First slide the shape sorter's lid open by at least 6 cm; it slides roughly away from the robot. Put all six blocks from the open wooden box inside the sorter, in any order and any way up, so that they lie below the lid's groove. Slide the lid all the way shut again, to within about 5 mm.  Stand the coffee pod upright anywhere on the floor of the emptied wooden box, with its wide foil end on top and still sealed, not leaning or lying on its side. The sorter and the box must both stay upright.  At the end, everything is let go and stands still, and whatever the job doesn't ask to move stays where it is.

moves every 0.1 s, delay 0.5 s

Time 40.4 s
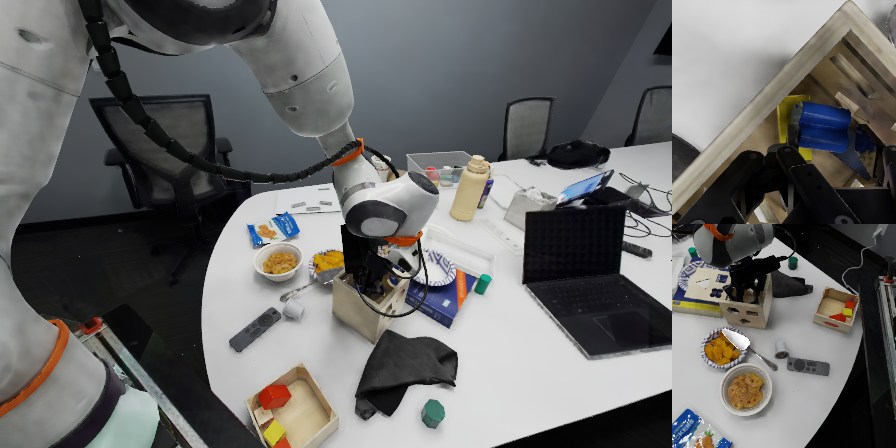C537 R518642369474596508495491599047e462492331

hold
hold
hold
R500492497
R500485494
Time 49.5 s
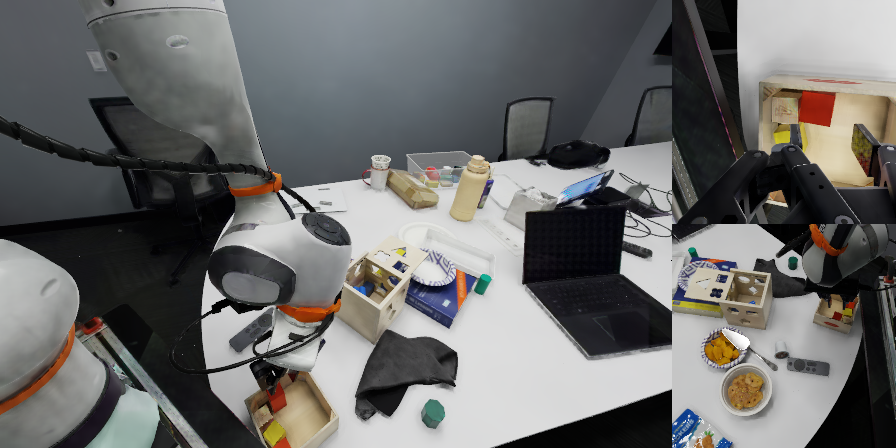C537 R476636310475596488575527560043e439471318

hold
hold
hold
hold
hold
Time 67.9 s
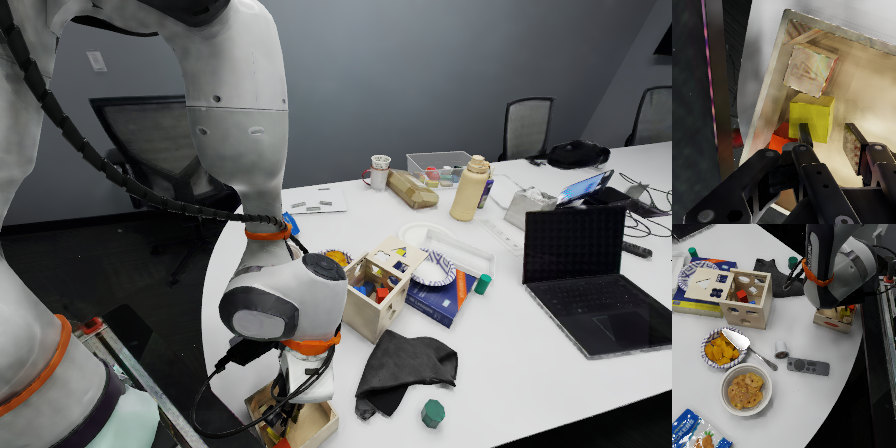C537 R478653299480594474554533577030e456486330

R512506513504498495500
R510506510503498495500
R508507507501499496500
R506507505
R505507503
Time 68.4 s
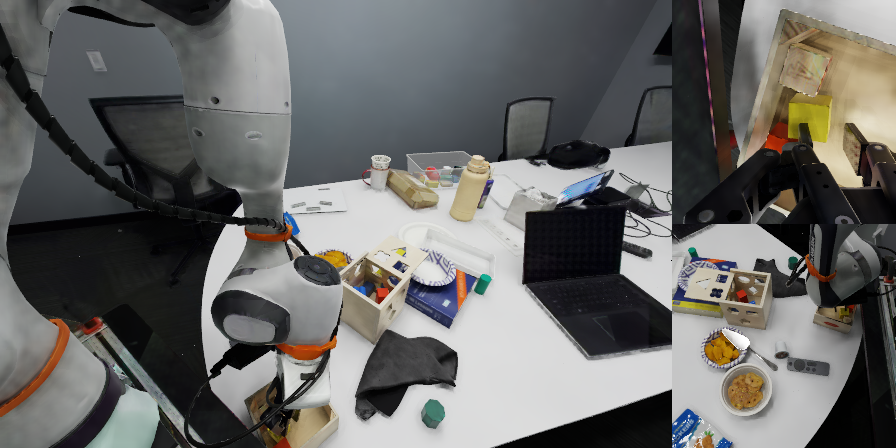C537 R479653299483596479556527579030e458485325

R503501501
R501496499
R497492498499499498505
R492488496498499499505
R487488495498500499512
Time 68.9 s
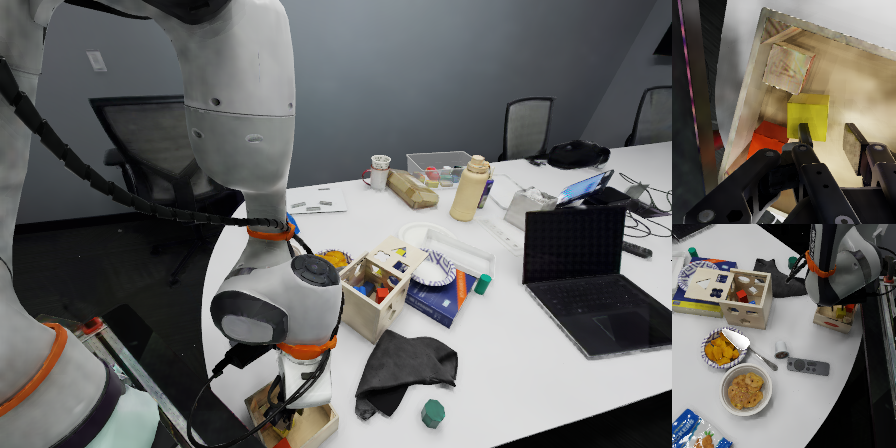C537 R481652302485597482556523580030e460484322

R483489496498501500508
R485492498499502500506
R489494498
R493496499e491498505
R495498499e493499506
R495499499
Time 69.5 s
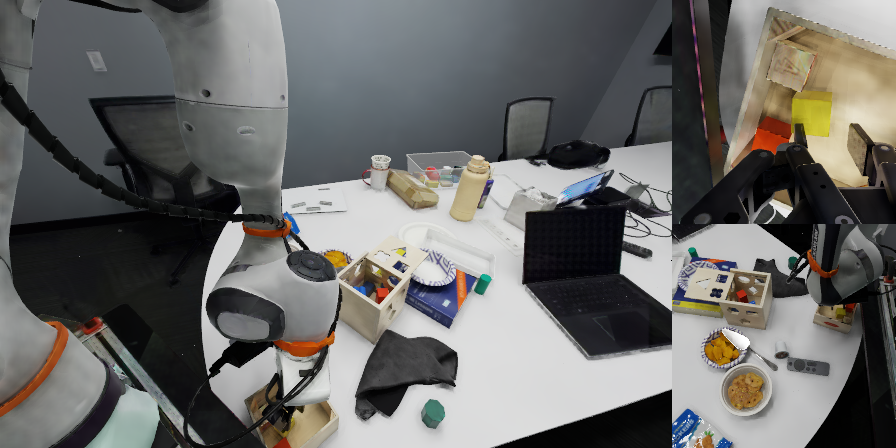C537 R480650301487597482555523580040e458482322

R496499499
R497499498
R498499497
R499500498
hold
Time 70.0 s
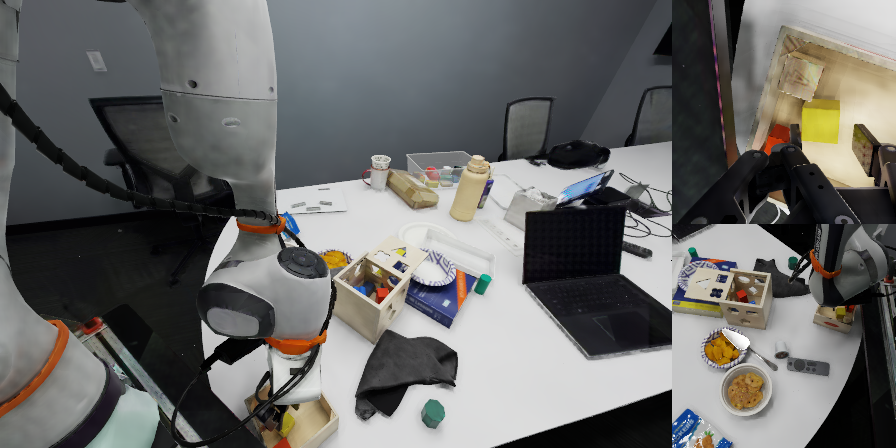C537 R478649301487597482557522579043e455481322

hold
hold
hold
R502505501500498500500
R503509503500497499500
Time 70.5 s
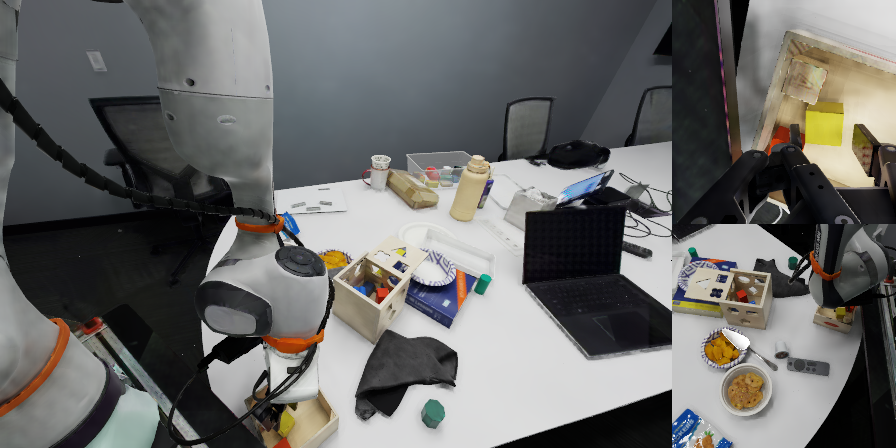C537 R477649301486597481557523579043e454481323

R502513502
R503517500
R504520497
R505522495
R505522495
R505522496
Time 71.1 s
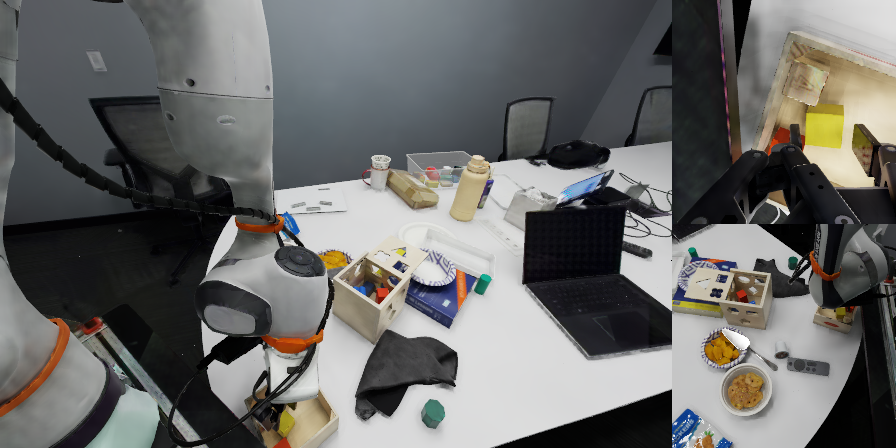C537 R476649301486597481556523580043e455481323

R504516498
R503509499
R504506500500499498460
R504505501500499498460
R504505501500500498460
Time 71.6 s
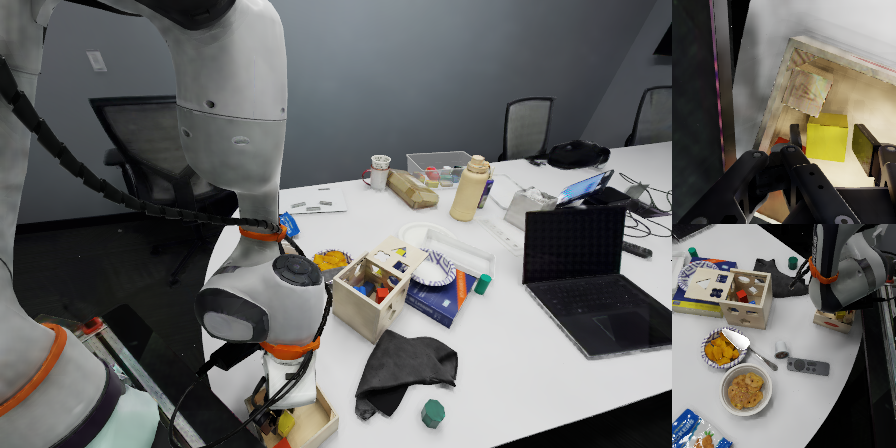C537 R476653301486597482555523580043e460484323

R504505500500500498468
R504505500500500498468
R504505500500500498468e506507503
R504505500e505507504
R504505501
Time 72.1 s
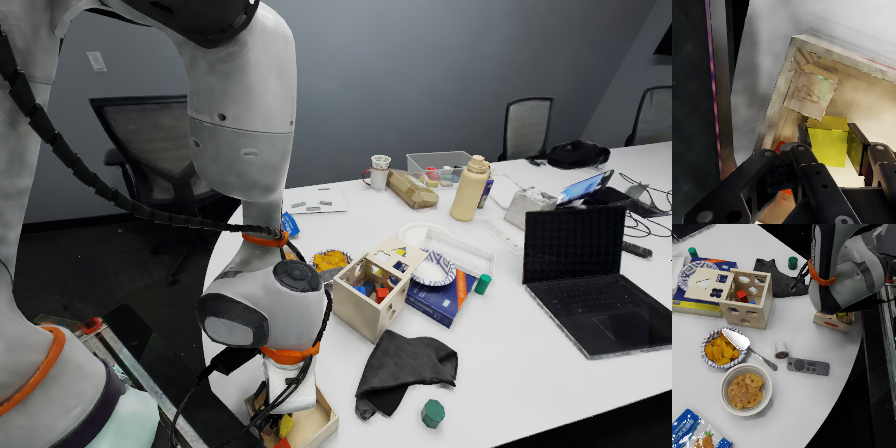C537 R475655300486597481555523580032e463486322

R504506501
R503505501
R503505501
R503505501
R503505501
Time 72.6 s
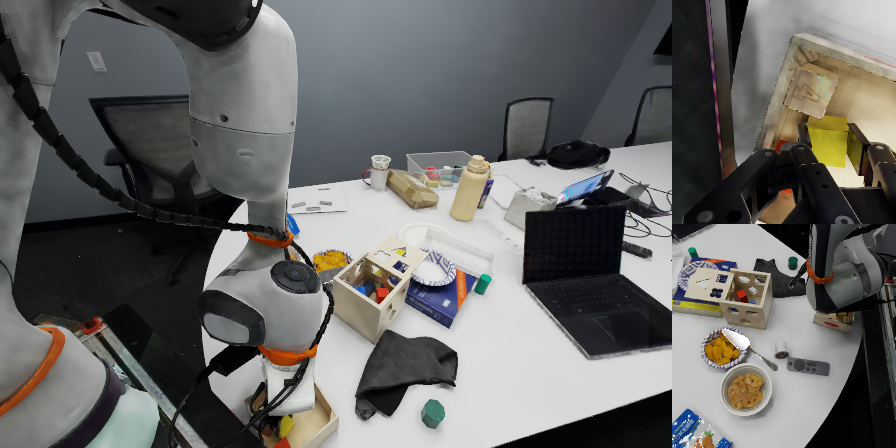C537 R476655300487598482555522580032e463486322

R503505501
R503505501
R504497502
R505489503
R507475506499500502490
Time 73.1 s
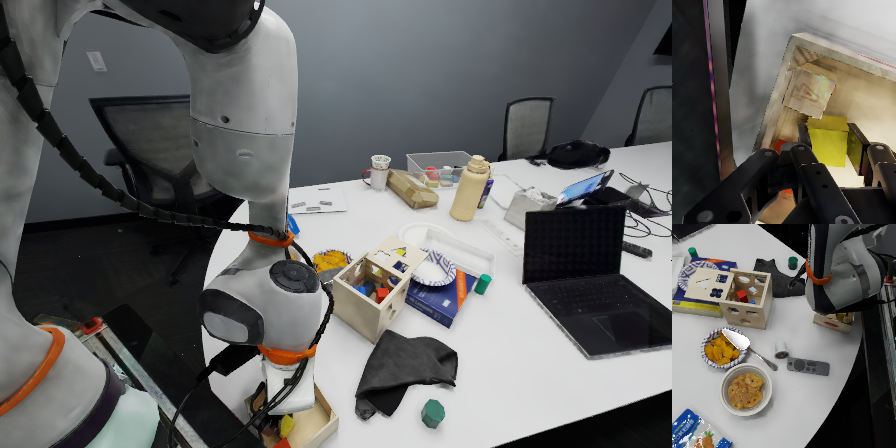C537 R476655300488598482555522580032e462486323

R505462510499500504490
R506447518500501505490
R503436525501501507490
R502433534501507504490
R502433541500512502490e437453451
R505435551499517499490e446460449
R509438560499521497490e454470455
R516445568497524494490
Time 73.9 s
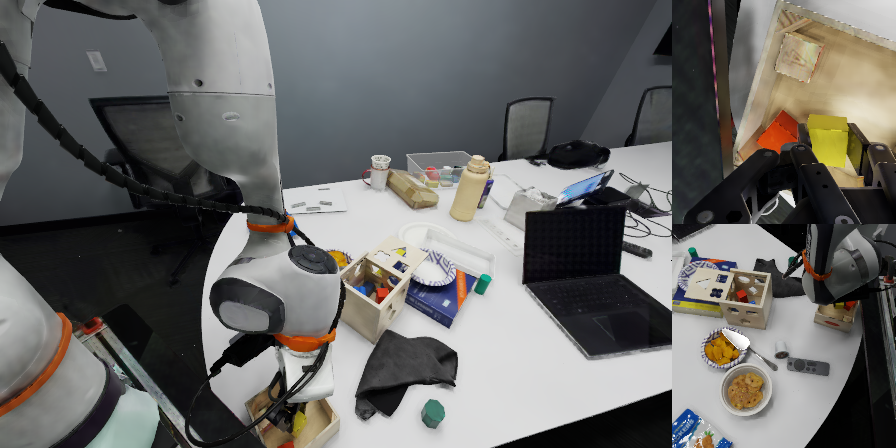C537 R483646300488597477553526581032e450482328

R523451571496526493490
R530465571493528491490
R538475569490529489490
R542484570489531487490
R545491570487532487490
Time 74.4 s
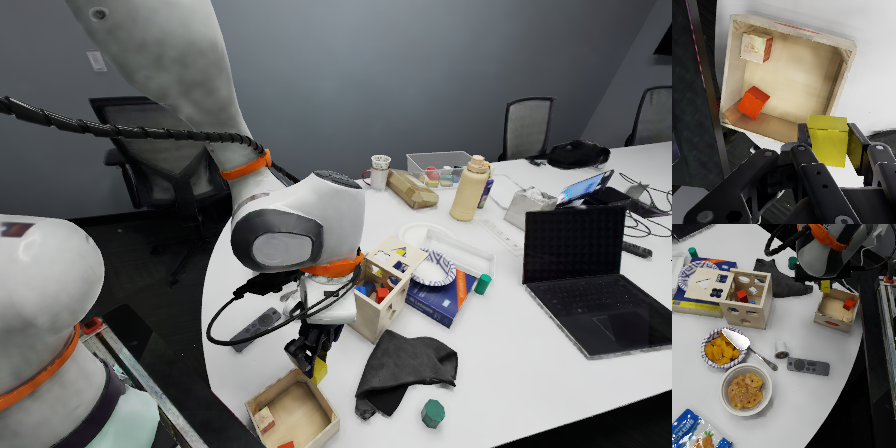C537 R492624315489597478564524573032e428470320

R546495569486532487490
R547497568486532487490e504561569
R542506557488528488490e511560559
R537514547489525490490
R524519525492518494490
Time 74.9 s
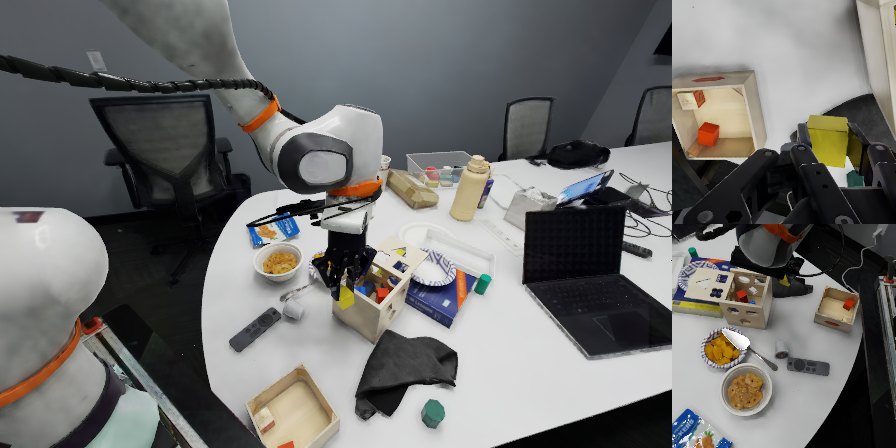C537 R506611345496597478587514547032e422473328

R514521510495512497490
R505514501497508500490
R499505500498506501490
R496497503500505501490
R494494505500505501490
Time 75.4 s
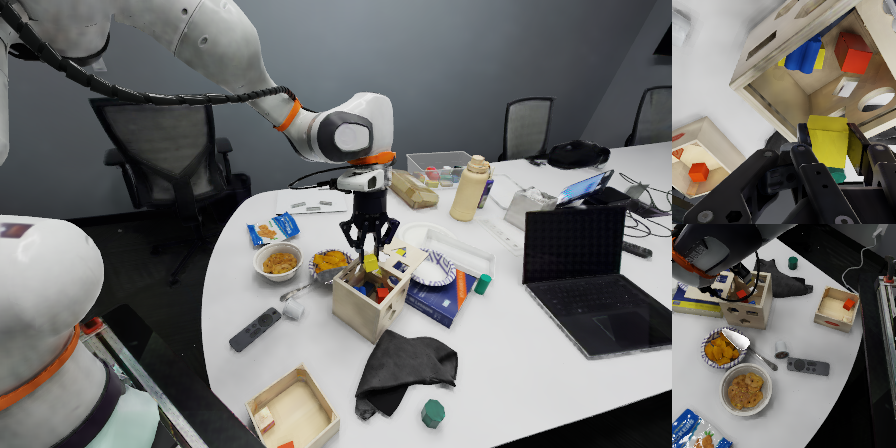C537 R522612368503595468599502516032e422491348

R493493505501504502490
R492494504500504502490
R493494503500504502490
R495495501501503501490
R497496500
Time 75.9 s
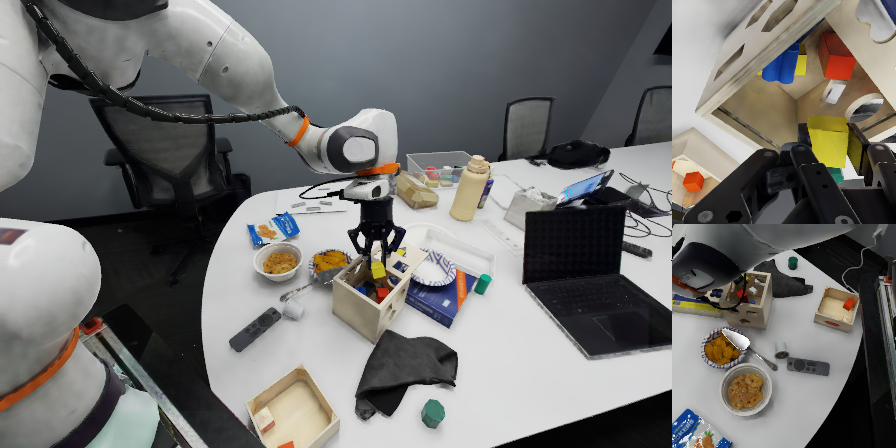C537 R526618369504593464599499511032e425499354

R498497499
R498498499
R498499498
R498500498
R498501498
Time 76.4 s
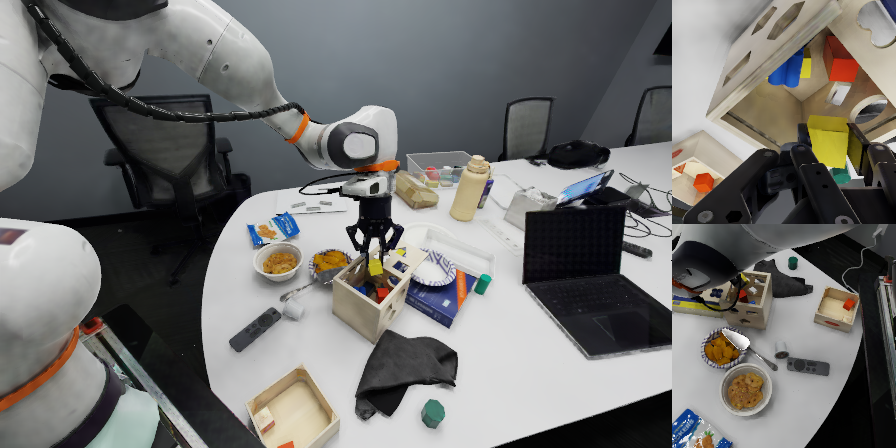C537 R524617370502593463600500507032e425499354

R499501498
hold
hold
hold
hold
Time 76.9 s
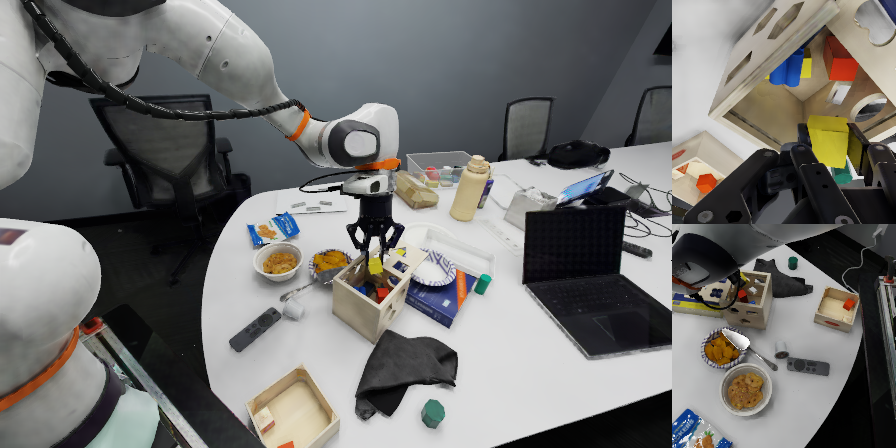C537 R524616370501593464600501506032e425498354

hold
R501514497
R503527492
R504541488
R508550485
R512553483
R514554482
R514547485
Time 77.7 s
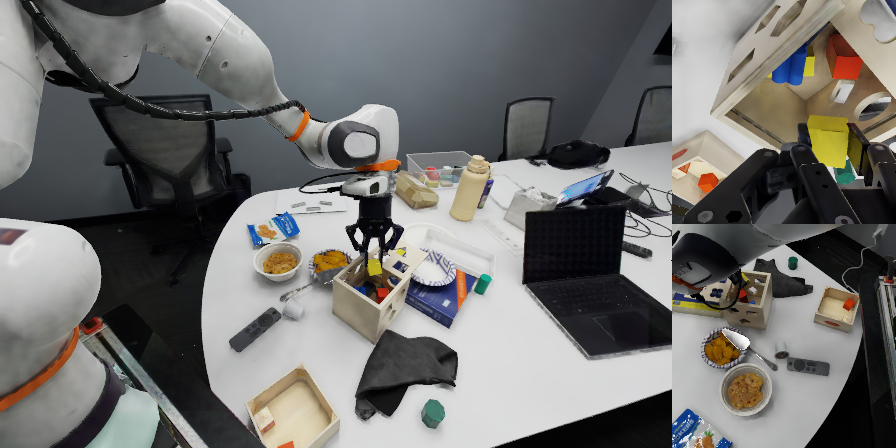C537 R523617369501593464600501506031e426498354

R513540487
R511532491
R510527493
R510524494
R510523494
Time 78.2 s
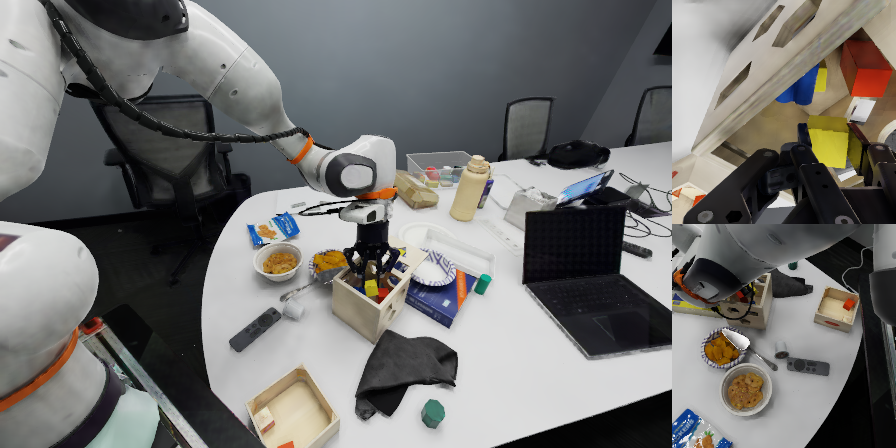C537 R523632364500594465600502505031e429503356

R508517494
R506511493
R506508495500498500514
R505508496500499500505
R506508497500499500505
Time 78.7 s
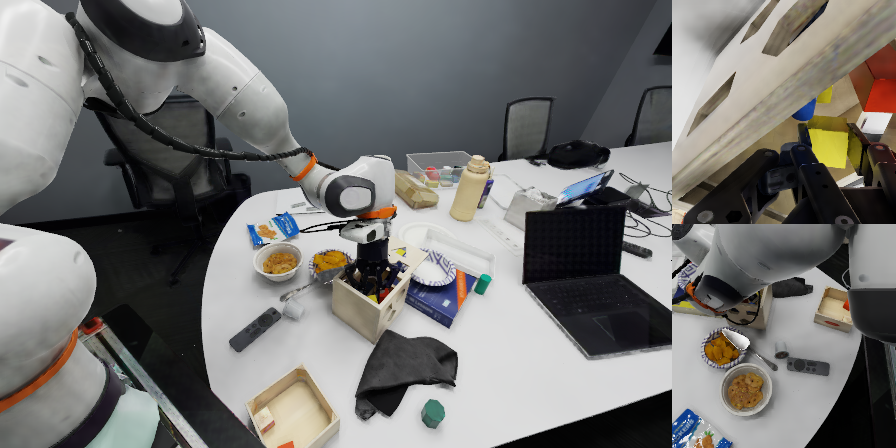C537 R524641361501593464600501505031e431508358

R506508496500499500505
R506508496
R506508496
R506508496
R505507497
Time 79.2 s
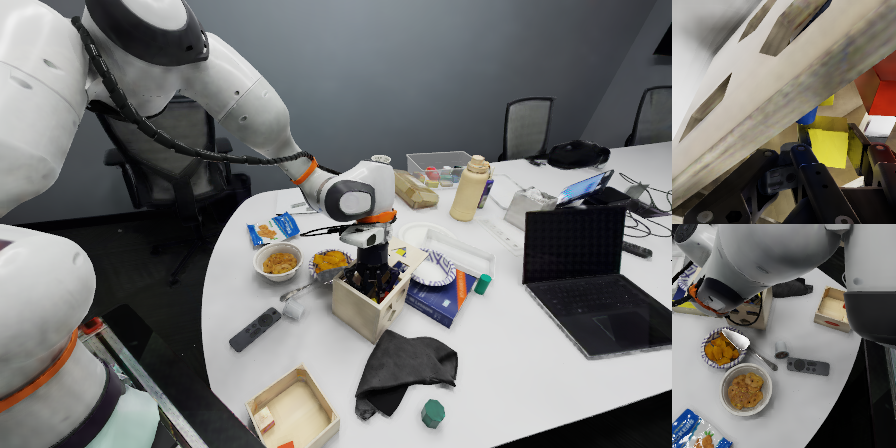C537 R524643360501593464600501505034e432509359

R505506498
R504504500
R503502502
R502500503
R501499503
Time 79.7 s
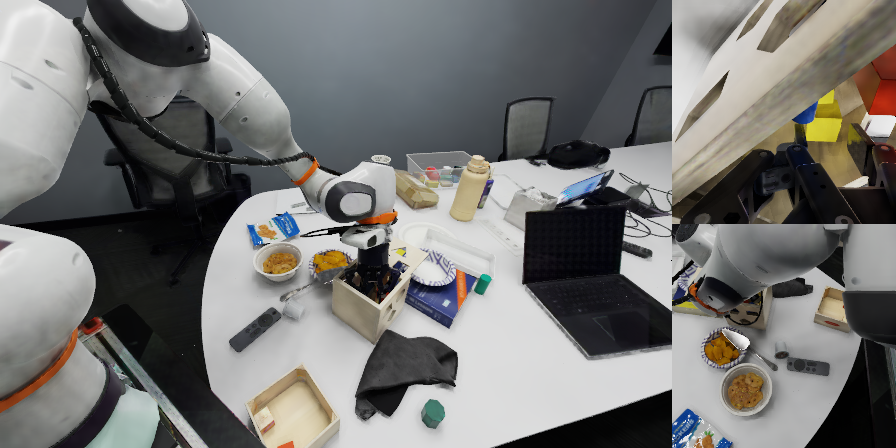C537 R524643359500593464600502505037e432510359

R500499502
hold
hold
hold
hold
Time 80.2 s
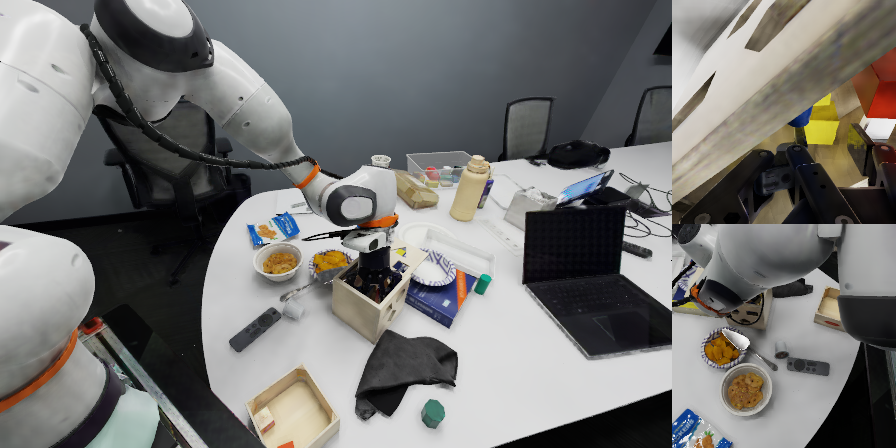C537 R525645359501593464600501506037e433511359

R495492500
R492485500
R491469507
R490452513
R488437518
R487428521
R483426515499499503500
R480428508498497504500
R467452478498485510500
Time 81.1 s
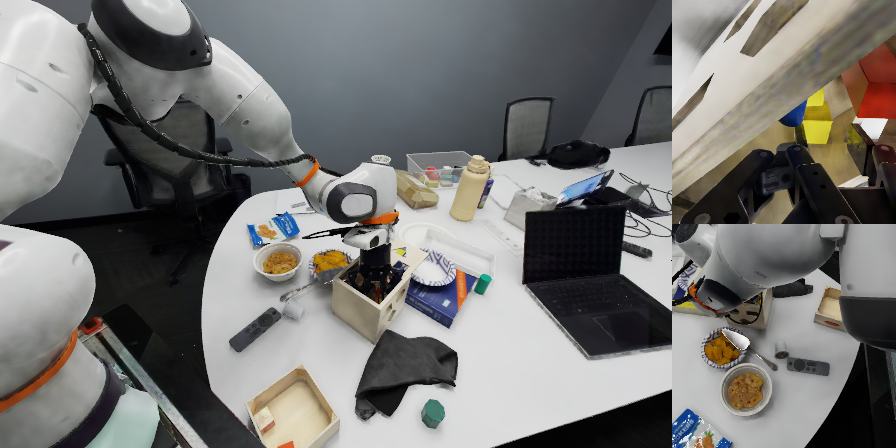C537 R526642361502593465600500507037e432510359

R455476450497474516500
R443497425497465521500e496441450
R438509413498460523500e501440444
R435512412500457524500
R431513416502456525500
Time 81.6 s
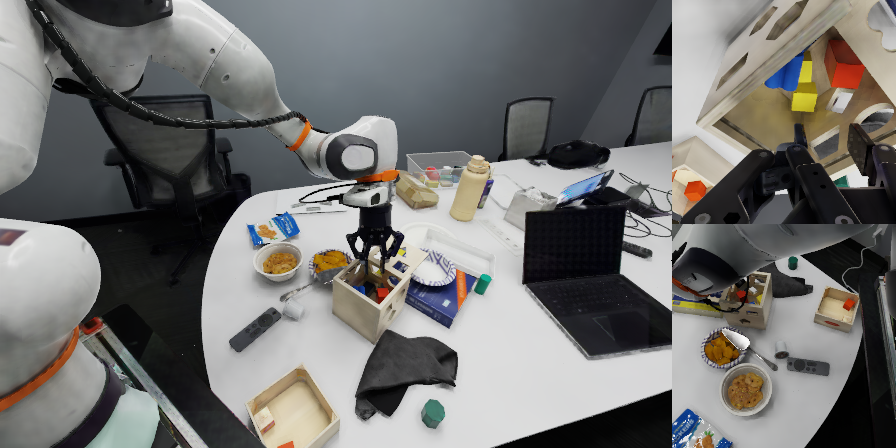C537 R525620368503594465599501512037e425499354

R430513420504456526500
R431513422504456526500
R434515425504457525500
R438517429504458524500
R448525443504468519500
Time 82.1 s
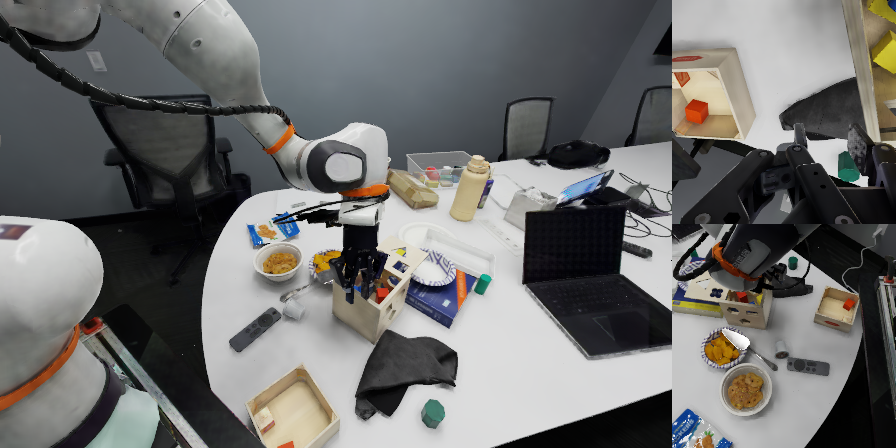C537 R511620342497591458582526550037e424485343

R459531455504478513500
R474530469503488507500
R485526478502493504500
R493516487501496502500
R497509492
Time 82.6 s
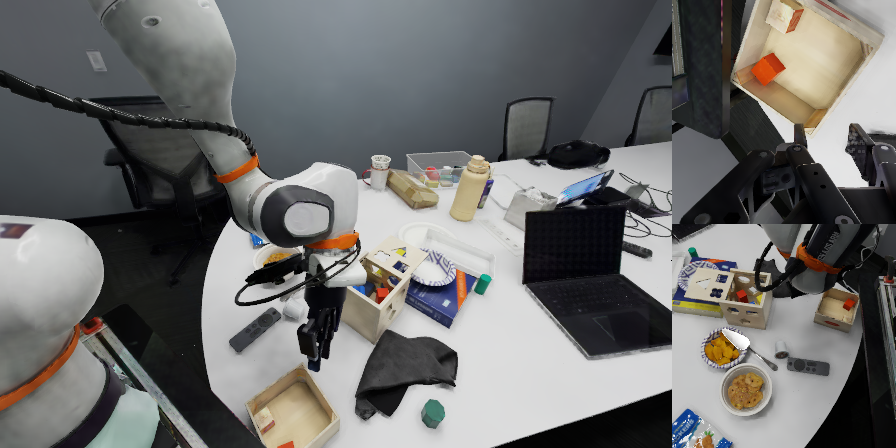C537 R492626312492589455536545582037e427474329

R497504495
R497502497
R497502498
R497502497
R497502497
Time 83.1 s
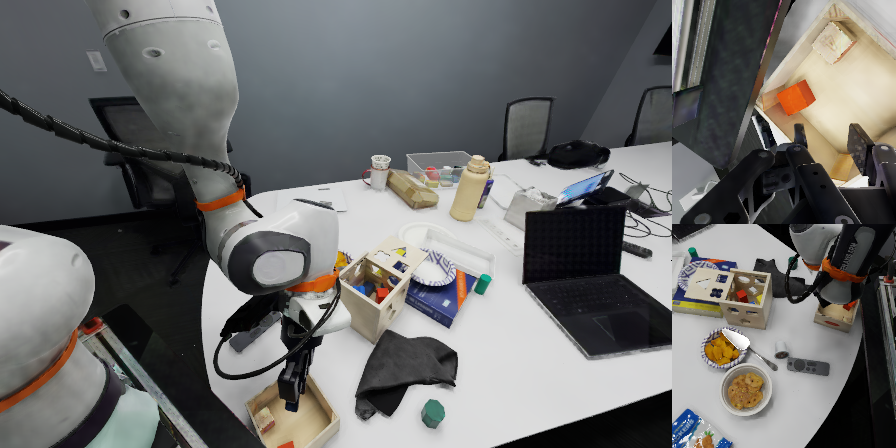C537 R484635302490590457520544587037e434475328

R498501497
R498501497
R499500499
hold
hold
